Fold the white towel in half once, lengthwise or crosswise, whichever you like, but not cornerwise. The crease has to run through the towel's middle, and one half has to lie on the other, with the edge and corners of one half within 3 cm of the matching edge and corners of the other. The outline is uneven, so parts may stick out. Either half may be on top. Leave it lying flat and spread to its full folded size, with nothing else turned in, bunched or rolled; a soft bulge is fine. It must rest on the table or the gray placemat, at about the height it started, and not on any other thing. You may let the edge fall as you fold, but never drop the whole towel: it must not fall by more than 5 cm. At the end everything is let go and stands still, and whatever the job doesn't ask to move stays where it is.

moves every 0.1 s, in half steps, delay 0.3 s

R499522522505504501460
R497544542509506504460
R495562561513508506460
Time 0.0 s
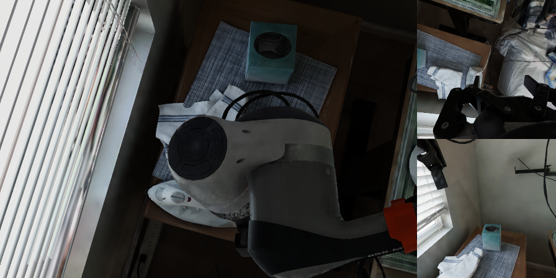C582 R521717249526595480497481402087e621632272

R496572575518510506460
R497574579519512507467
R496574578519512507477
R497572577520512509487
R497572577521512508500
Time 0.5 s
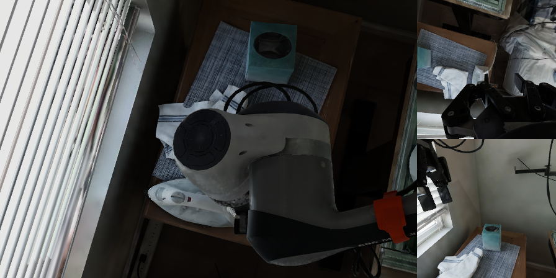C582 R521726256524596484494485401049e621632272

R497572577521512508500
R497572577520512506500
R496572578520512506500
R496572578519514507500
R496572578520514509500
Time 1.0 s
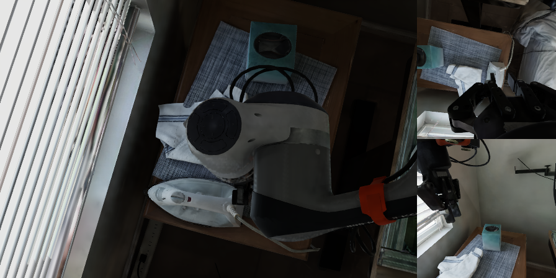C582 R520739269519598493488495401031e620632273

R496572578520512509500
R495570576521512508500
R495570576520512506500
R495570576519512507500
R495572576519512507500
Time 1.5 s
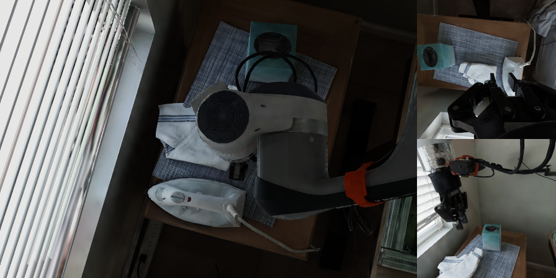C582 R520753282515599502482504402031e616632274

R493572577519512507500
R493572577519512507500
R494572574519512507500
R494572574519512507500
R494574574519512507500
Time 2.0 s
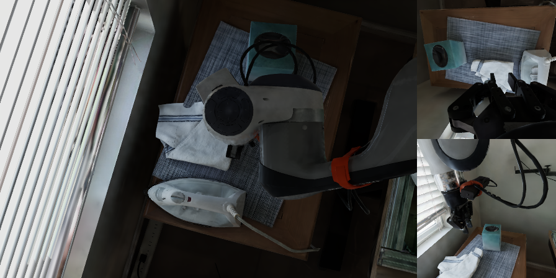C582 R519766295512599511475514404031e609634277

R493574572517512508500
R492576571518512510500
R492578571520512509500
R494572562517512508500
R492576556513508506500
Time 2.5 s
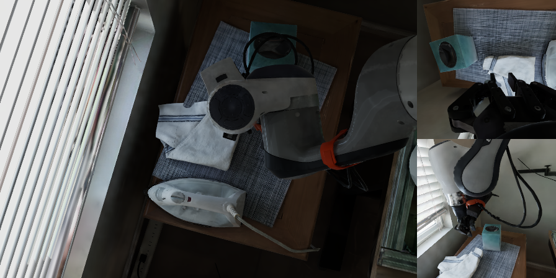C582 R519780308510597521468523408031e599638281

R489578551510506505500
R485580549508504505500
R483566538505502504500
R484560531
R484552524
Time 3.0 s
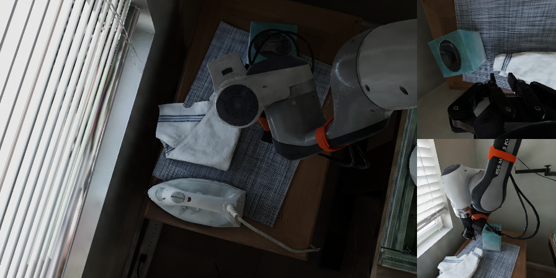C582 R520794318508596528462529412031e589643285

R486546520
R487540517
R486532516
R487526513
R487522513
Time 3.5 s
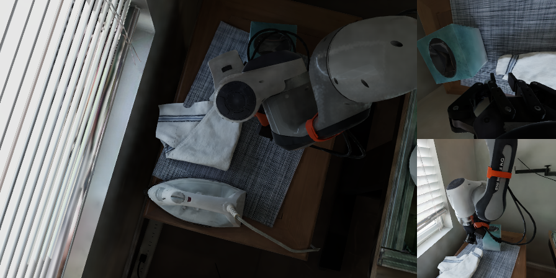C582 R520804322508596528462529412031e581649288

R488520512
R489520513
R489520513
R488514512
R487510510
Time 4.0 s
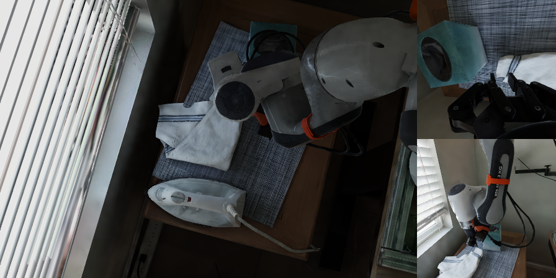C582 R520809323508596528462529412031e578653289

R488504507
R488502507
R490500506
R491500508
R493500507
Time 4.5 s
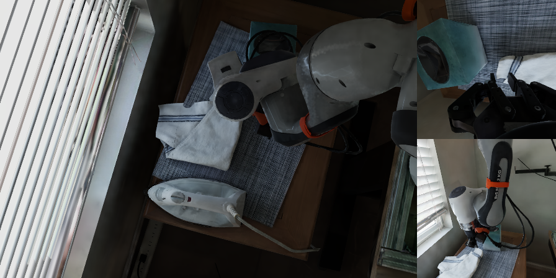C582 R520811324508596528462529412031e576654289

R495502503
hold
hold
hold
hold
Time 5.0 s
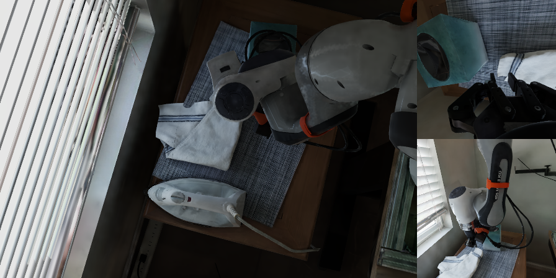C582 R519811325507595530461530413031e575655289

hold
R502518508500502500500
R503532512
R505544516500504500500
R504546514
R501542513
R498530508
R497522507
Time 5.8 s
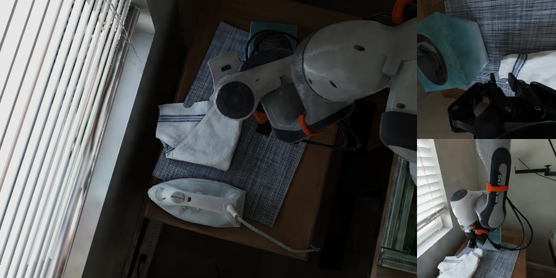C582 R520815326507595530460530413031e573657290

R496518505
R499518505
R499518505
R500520507
R499516505
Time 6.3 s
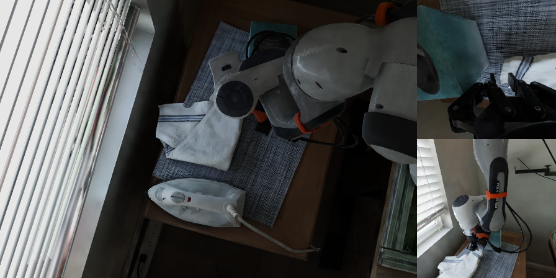C582 R520820328507595530460530413031e569661290

R499510503
R498506501
R498504501
R500504500
R500504500
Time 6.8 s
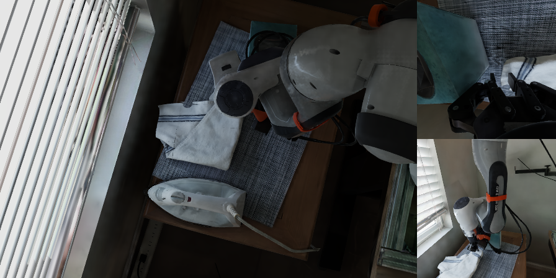C582 R520823329507595530460530413031e568663291

R500504500
R500504500
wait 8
R502504499
R502506499
R502506499
R502504499
hold
hold
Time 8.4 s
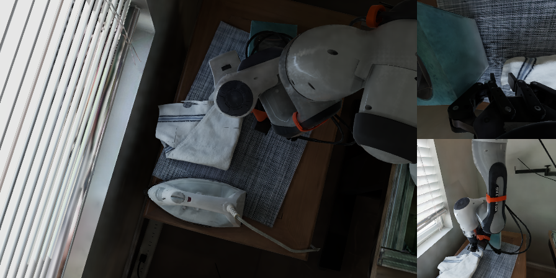C582 R520823329507595530460530414031e567664291

hold
R502500499502502499468
R502500499500502500468
R502500499500500500470
R501498502500500500481
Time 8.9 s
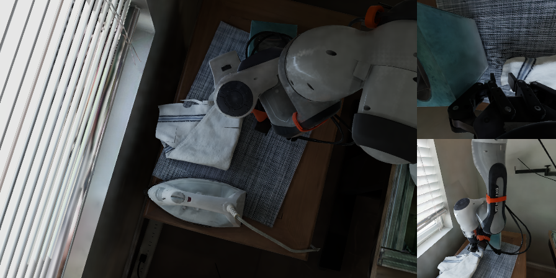C582 R520824329507595530460530414030e567664291

R500496504500500500490
R499494505500500500490
R499494503500500500490
R499496503
R498496501
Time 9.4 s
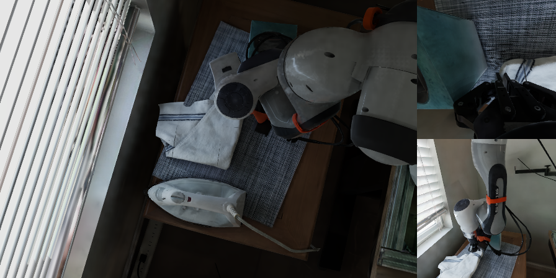C582 R520825328507595530459530414009e567665290

R500496500
R500496500
hold
hold
hold
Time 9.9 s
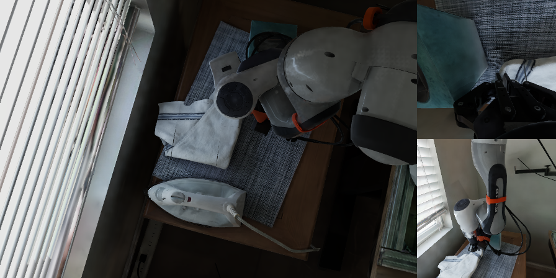C582 R520824329507595530459530414009e567665290

hold
hold
hold
hold
hold
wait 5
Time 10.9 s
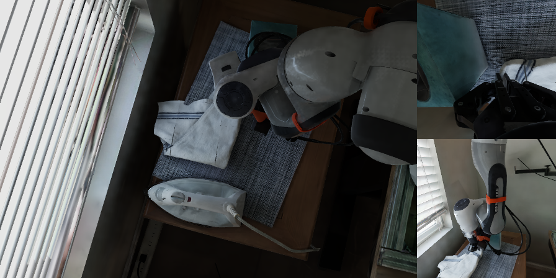C582 R520824329507595530459530414009e567665290

hold
hold
R506474494
R508450490
R508432479
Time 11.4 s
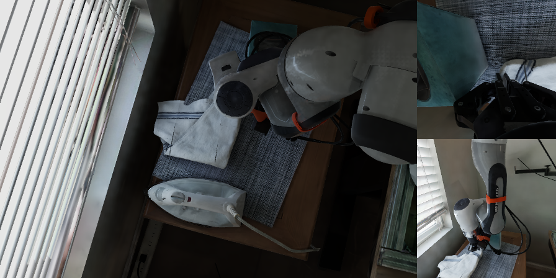C582 R520824329507595530459530414009e567664290

R508422467
R508428451
R506440438
R506460426
R504478422
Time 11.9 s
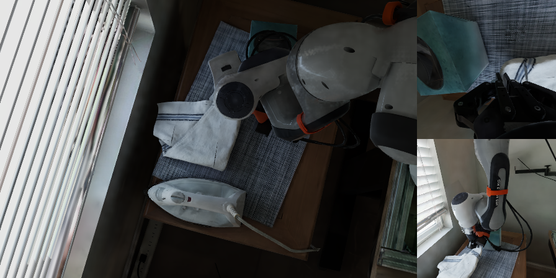C582 R520816326507595530460530414009e572658289

R502490438
R500502446502506499491
R499510456503508501491
R498514459501508502491
R499514463501508502491
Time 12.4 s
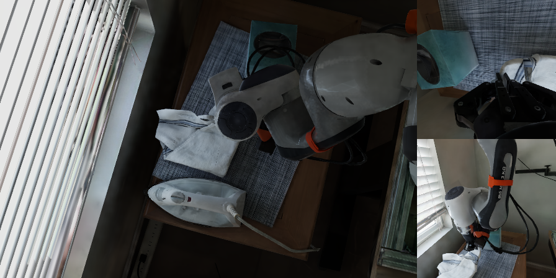C582 R520809314507595529462530412009e577652285

R498514473501508502491
R497518480503508501491
R497522483503508501491
R497526483503508501491
R497530483501508502491
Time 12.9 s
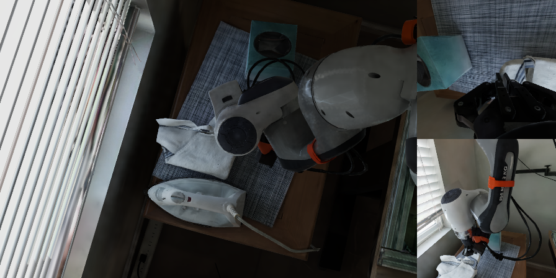C582 R520810309507595529462530412009e577652283

R497534483501506502491
R494530487501506502491
R492528491501506502491
R489522493502506503491
R488520496502506503491
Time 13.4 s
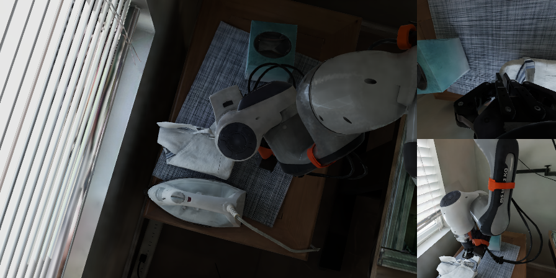C582 R521811306508595529462530413009e576653282

R487520494502506503491
R486520497502506503491
R487518498
R488514500
R492508502
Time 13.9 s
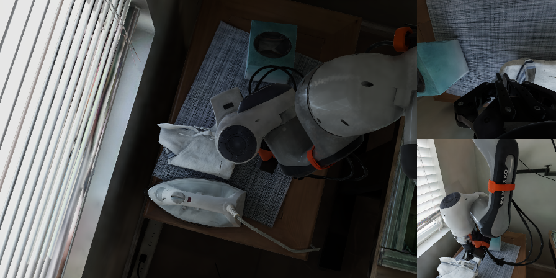C582 R521812305508595529461530413009e575653281

R495504503
hold
hold
R502496499
R501496497
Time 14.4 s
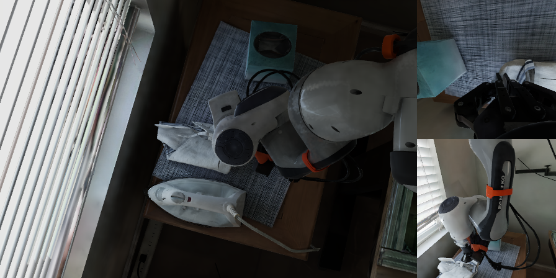C582 R520815305508595530459531414009e573655280

R501496497
R502496499
R502496499
R502496499
R502496499
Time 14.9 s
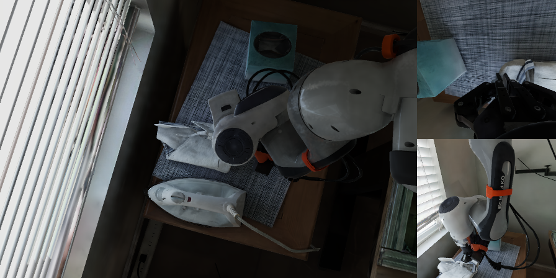C582 R519815306508595530459531414009e573656280

R502496499
R502496499
R502496499
R502496499
R502496499
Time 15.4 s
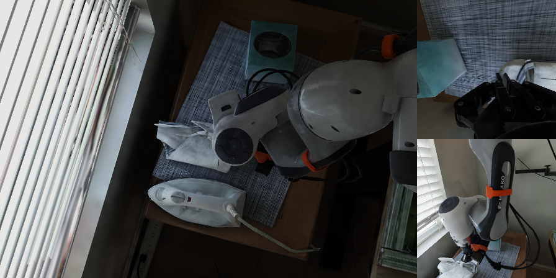C582 R519815306508595530459531414009e573656280

R503496498
R503498498
R503498498
R504498500
hold
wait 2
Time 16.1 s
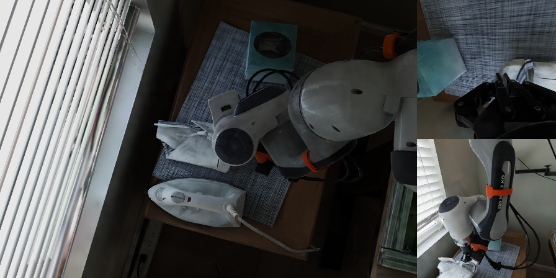C582 R519815305507595530459530414009e573655280

hold
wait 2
R498492501483500503531
R498486501469500507531
R498486501455502511530
R499486505450502514521
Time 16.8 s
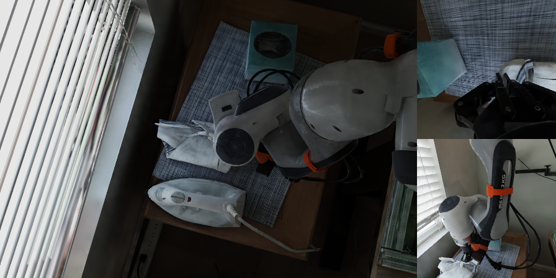C582 R520814305507595530459530414009e574655282

R499492503448502515512
R497498499447502516500
R493502493447504516500
R489506490445504517500
R486514488445504517500
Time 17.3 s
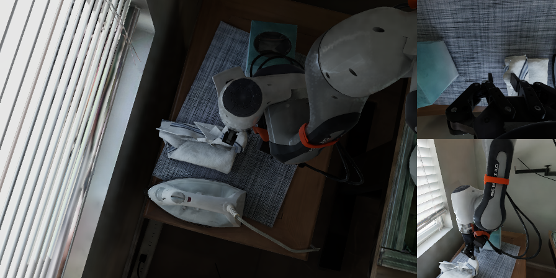C582 R520812305503600503458504409040e580653297

R483520484444504515500
R480524482441504515500
R470526481441506515500
R465528481447506513500
R462530481454506514500
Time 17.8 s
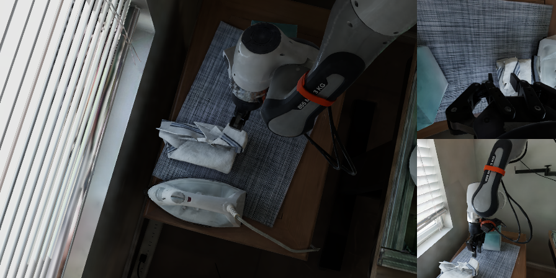C582 R522811305495596472458472413040e593657319

R461528479461506512500
R463526478464506510500
R466520483472506508500
R470514490480506505500
R475510494486506504500
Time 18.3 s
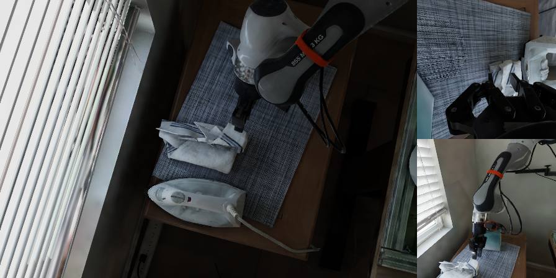C582 R521814303489585449460449424040e602669336

R479506496489506502500
R480504498491504501500
R483504499491504501500
R484504500494504501500
R490506499
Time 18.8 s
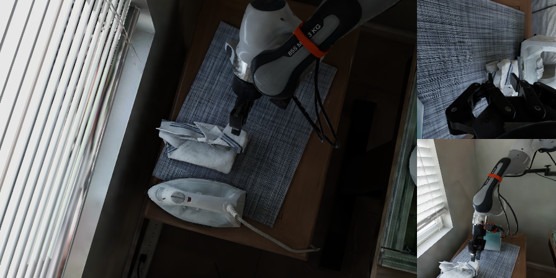C582 R520816301487581442461442428040e604676341

R495504499
hold
hold
hold
hold
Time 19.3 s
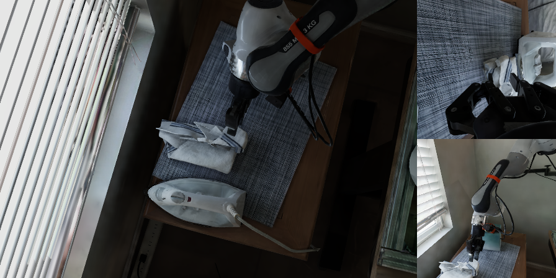C582 R517817301485579440460440431040e603678342

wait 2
R503498501
R504498502
R504500502
R504498502
R503498501
R503500501
R504500500
R503500501
R504500500500500500460
R504500500500500500460
R503500501500500500462
R503498501502500499473
R503498501502500499483
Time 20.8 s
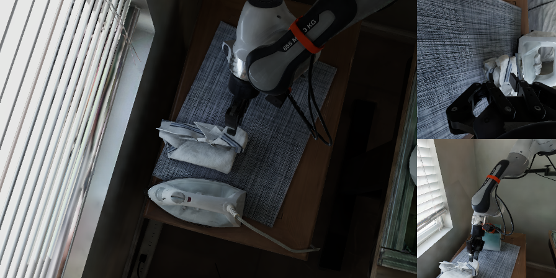C582 R517817301485578440460439431032e604678343

R503500501500500500486
R500500500500500500486
R500502500500500500486
hold
hold
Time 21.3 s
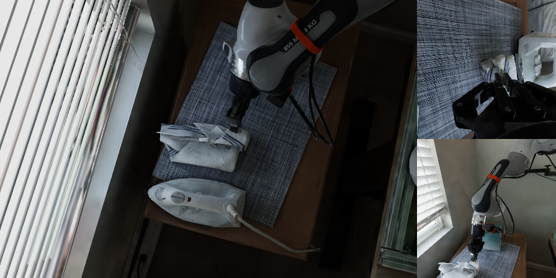C582 R518816301485579440460440431014e603677342

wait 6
R499494503514500496490
R500484504530500491490
R501478506545500489490
R501470506556500485490
R502468508561500484490
R503468512562502483490
R504470514563502485490
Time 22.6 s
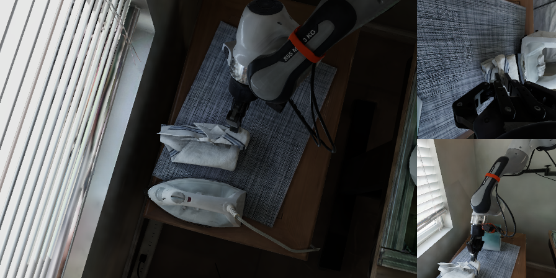C582 R518816301487584448459447426013e599672336

R503472512560502487490
R502476508559502490490
R500478504558502491490
R501482502556504492490
R501486497553504491490
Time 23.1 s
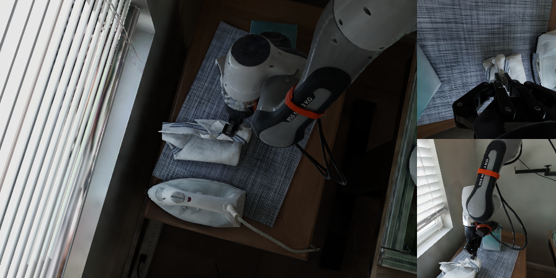C582 R518812302497598481456481412013e585656311

R502492496553502491490
R505496497554502488490
R502502496555502487490
R494506494555502487490
R489514493557502489490
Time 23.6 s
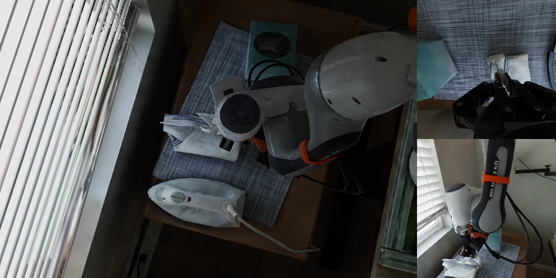C582 R518809302504599514456515411013e579651285

R484524493557502489490
R481532495557500489490
R480534498553498491490
R479534504545498494490
R478530506533498496490
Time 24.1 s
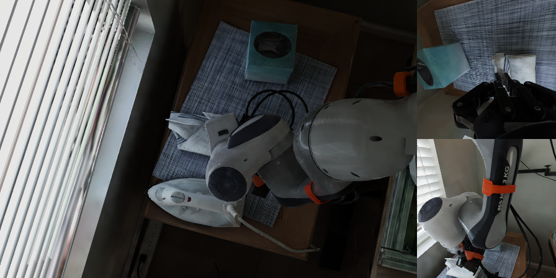C582 R520808298513589544458545421013e576653268

R478524506523498500490
R476522503517496501490
R479522501513496502490
R482522501511496503490
R486522504510496501490
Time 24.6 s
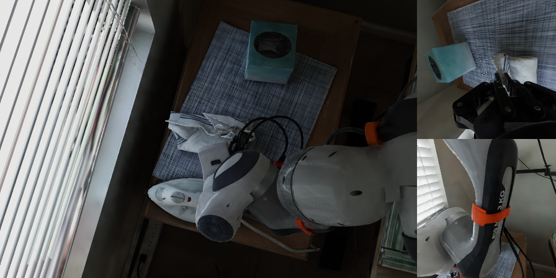C582 R519810295517579559460561431013e571659259

R489522505510496501490
R489522505508496502490
R489522505508496502490
R490520503508498502490
R492518502
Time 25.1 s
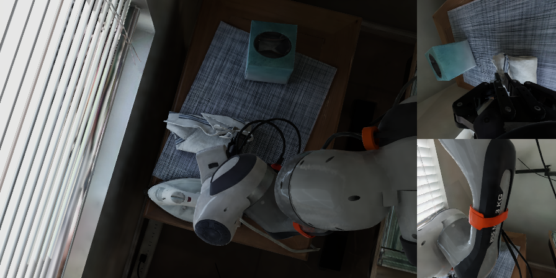C582 R518810294517577561460562432013e571660257

R495514499
R496510498
R497508499
R499508498
R499508498
